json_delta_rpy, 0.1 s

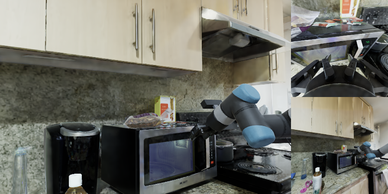R 540 -333 251, 67 -47 -58, -58 -82 -1, 62. Camera 332 536 373, 47 -88 6, -88 -47 -1

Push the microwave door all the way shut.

{"arm": {"position": {"x": -2.8, "y": 1.1, "z": 3.3}, "rotation": {"roll": -0.2, "pitch": 0.1, "yaw": 0.0}, "grip": 1.00}}
